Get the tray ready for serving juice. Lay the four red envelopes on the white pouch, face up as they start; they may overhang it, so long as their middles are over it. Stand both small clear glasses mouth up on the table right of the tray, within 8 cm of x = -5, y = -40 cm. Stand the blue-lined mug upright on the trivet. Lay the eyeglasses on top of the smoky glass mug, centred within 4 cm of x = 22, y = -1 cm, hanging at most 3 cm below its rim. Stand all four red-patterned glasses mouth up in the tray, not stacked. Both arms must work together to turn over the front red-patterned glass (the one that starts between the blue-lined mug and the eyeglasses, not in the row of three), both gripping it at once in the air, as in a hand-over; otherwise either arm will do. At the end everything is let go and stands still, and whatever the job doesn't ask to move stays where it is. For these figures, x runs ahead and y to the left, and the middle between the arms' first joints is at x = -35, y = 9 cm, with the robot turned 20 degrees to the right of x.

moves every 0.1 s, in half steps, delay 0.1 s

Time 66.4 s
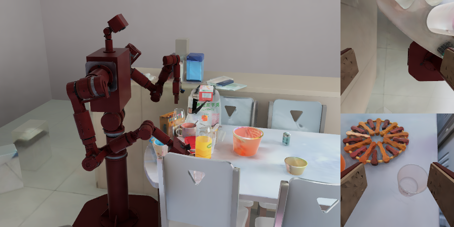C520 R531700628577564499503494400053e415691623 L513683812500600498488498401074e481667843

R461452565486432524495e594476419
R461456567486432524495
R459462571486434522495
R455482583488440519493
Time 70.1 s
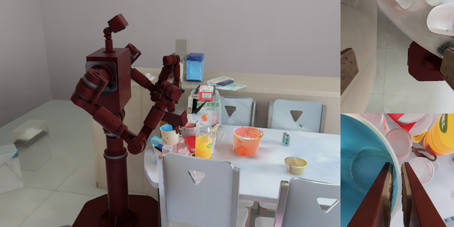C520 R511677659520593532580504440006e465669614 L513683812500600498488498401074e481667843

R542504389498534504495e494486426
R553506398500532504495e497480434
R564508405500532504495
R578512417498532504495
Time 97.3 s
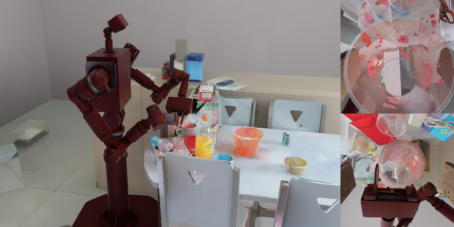C520 R501671673525558577403517519075e441684633 L507677695476571434591493459067e494656799

R513512448467440435500 L512500481484560429490e521472510
R513514450465440433500 L516498478482562426490
R515514450465440433500 L514500476482562426490
R515516456467438437500 L511500475486562425490
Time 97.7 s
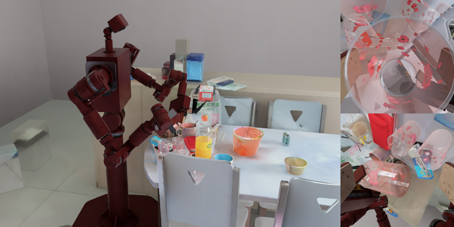C520 R503674662522566572428561466075e444682614 L510677691484573434548447430067e497652800

R516518458467436439500 L511502475488564425490
R518520460467434439500 L513502472492564424490
R520522462469432441500 L513502472494562424490
R520524466470430443500 L513500468496564422490
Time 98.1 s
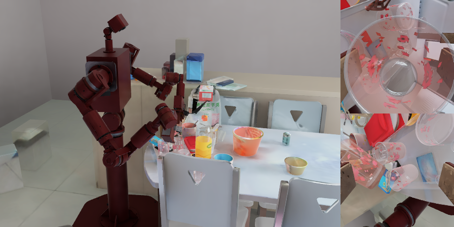C520 R507678654520573566492568427075e446678599 L512678686494574433473434430067e499649800

R521526470470430445500 L512502466500564422490
R523528471470430447500 L513508468500560426490
R523528473468428447500 L511512471500558428490
R522532482471432451500 L508532479503550437490
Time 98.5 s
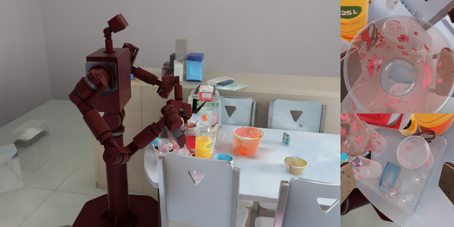C520 R511684647518579559560538430075e448674590 L515679679505573432413469461067e501644797

R523538487475438454500 L506550485507542449490
R519550510482450466500 L501570492505526471490
R517560528487462475500 L500586498503510492490
R508536519495480487500 L498582500
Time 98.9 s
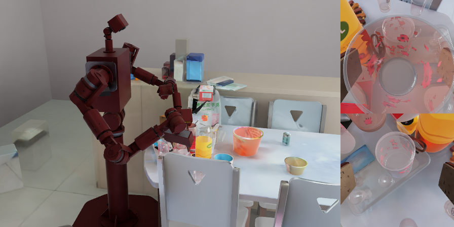C520 R516693647519583553592504461075e448672586 L516691676509573432401499486067e500645796

R500508504 L498572500
L500552500
L500532500
L498514500
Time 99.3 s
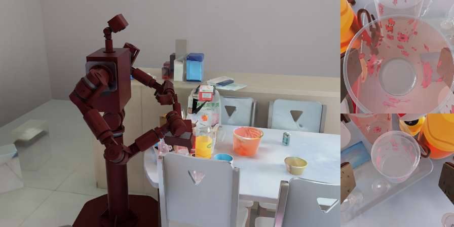C520 R517697649519583553594500466075e447673587 L516705676509573433401500486067e497651796

L500502500
hold
hold
R503516512 L500500500500500500514
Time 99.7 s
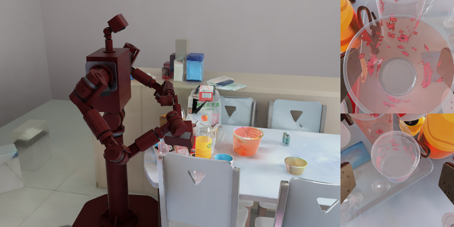C520 R517697649519583553594500466075e447673587 L516706676509573432401500486067e496651796

R505530524 L500502500500500500507
R503534526
R507534523
R507536523 L500468500
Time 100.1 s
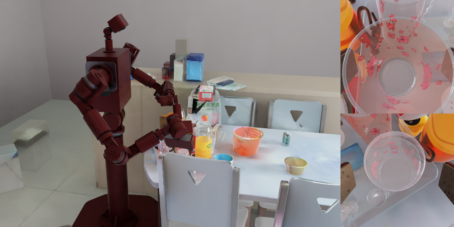C520 R518702652519583553594500466075e446675590 L516706676509573432401500486075e497651796

R507536523 L500436500
R503520514500500500460 L501430508497494506500
R500504504500500500460 L500434514496486515500
R500500500500500500460 L500444520496478523500
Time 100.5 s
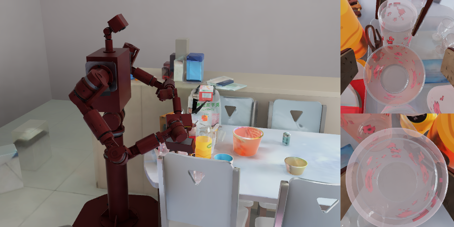C520 R519708656519583553594500466061e446677592 L516694677509572431402496483074e499647797

R500500500500500500460 L501450524497474528500
R500466500500500500460 L503460528498470536500
R500432500 L503466530499464542500
R502408500502508504490 L502472534499460546500
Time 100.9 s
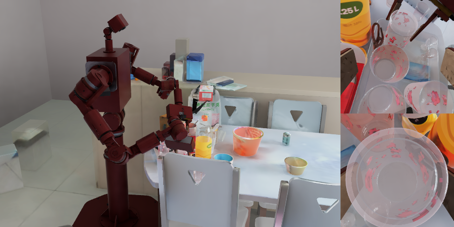C520 R519704656518583552594501466061e448675593 L516684682506573432412471462074e501646801

R502396500503516510490 L502476534499460550500
R497412508510532521490 L502478534499460550500
R494430515518546532490 L499478532499458550500
R487458526525560546490 L499480532501458550500
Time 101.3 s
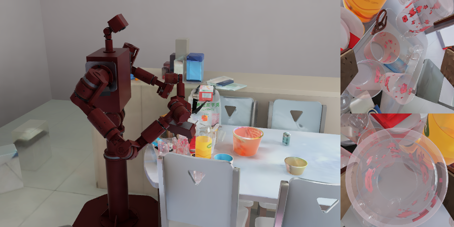C520 R519684657519582554584515448061e456671595 L516678690499573432446443439074e501647805

R484480534530574553490 L501482532501460550500
R482490534532576555490 L499486528503460550500
R480492534532576557490 L497488525505458550500
R480494536531574559490 L496492523505458548500
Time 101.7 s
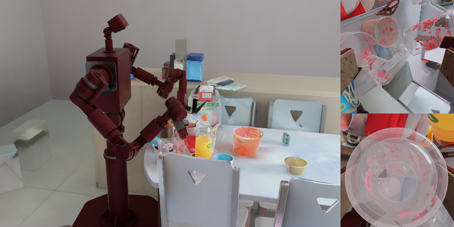C520 R515679664519577561529555422061e455675605 L516674696493573432493432427074e501648808

R480494536533572559490 L494494523507458548500
R480494536533572561490 L494496521507458549500
R480496536533570565490 L494498517507460549500
R480498536535568567490 L492502515511460549500
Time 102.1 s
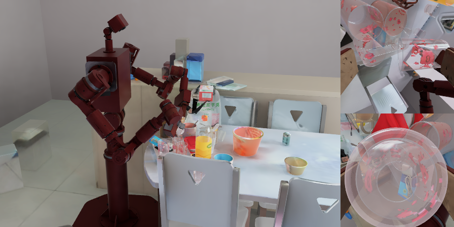C520 R511677672521570568455569443061e450680618 L515672700487573433543443430074e500650809

R480498534535566567490 L492504515511460549500
R480500534536564569490 L491504513511460549500e489516493
R480500536538564568490 L491504513511460549500e489516493
R480500536538564568490 L489504511511460549500
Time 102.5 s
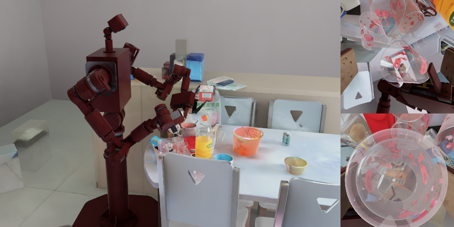C520 R507677679524562575408539497061e442683634 L513673704480572434580473446074e499652809

R480500536538562568490 L489504513511460549500
R488500521520534538490 L495502509505478528500
R497500506505506506490e492504497 L500502502501496506500
Re498506484
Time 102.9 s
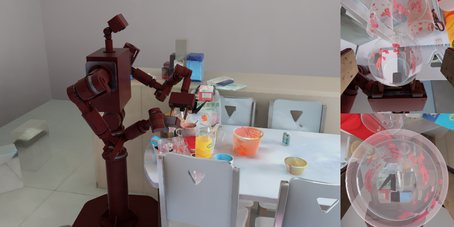C520 R504677685528556578406499534061e434684648 L512673706475570433594499465074e497654809

hold
hold
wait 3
L492508483
L484514464
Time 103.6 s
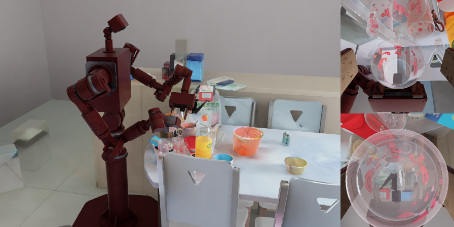C520 R504677685528556578406500534061e434684646 L511673705475570433594500465074e497654808

L484514460
Re501506476 L486510463
Re501508472 L486508465
L486506467
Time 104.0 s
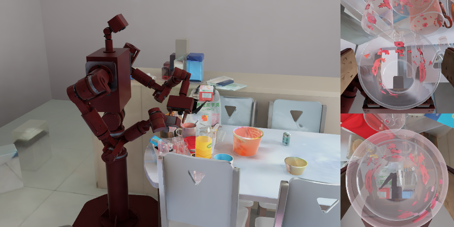C520 R504677685529556578406500534061e434685644 L508676697475570434594500465074e496655803

L492502483500500500460
L500500496500500500460
L500500500500500500460
L500500500500500500460
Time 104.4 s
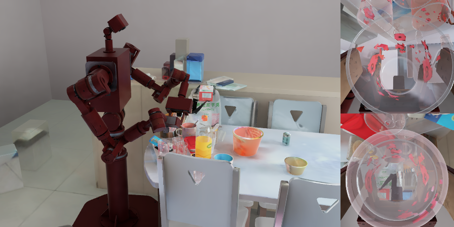C520 R504677685528556578406500534061e434685643 L507677694475570434594500465066e495655800

L500500500500500500460
R500500500500500502514
R500500500500500502514
R500500500500500500507
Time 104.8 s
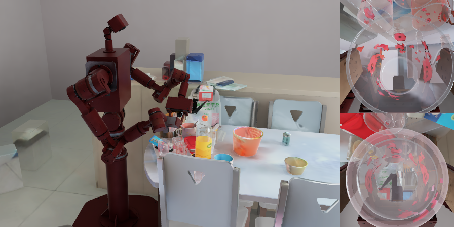C520 R504677685528556578406500534072e434685642 L507677694475570434594500465066e495655800

hold
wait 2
R488476463498500498500 L503500508
R478452426 L506500515
R494468404486494483500 L509500507497512486490e512486515
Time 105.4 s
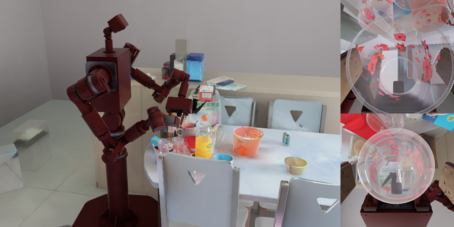C520 R502673680528557578406500534075e436685639 L507677695475571434594500465066e496655801

R510490392476490468500 L510500497493522475490e515480510
R518500385472488465500 L512500477489540451490
R521504381470488463500e499498394 L512500459484560427490
R521504381470490463500 L511498453484564423490
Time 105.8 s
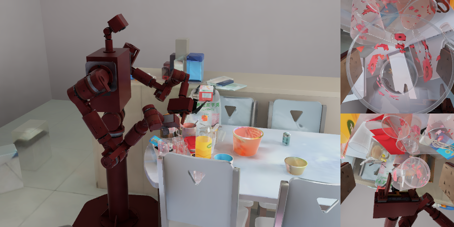C520 R504671656536562570407527524075e440684622 L509678693479573434577471443066e498651801

R521506381468488463500 L511498453484562425490
R513504432482494480500 L511498451484564425490
R502500486 L511500449486564425490
L512500446490562425490
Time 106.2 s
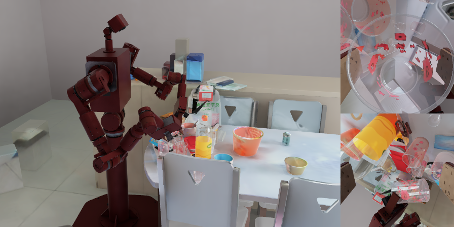C520 R507671637545565561414549511075e438683606 L511677682489573433511434426066e499647795

L512502444494564424490
L510502443498564422490e510454461
L510502441500562422490e506452459
L510504441500562424490
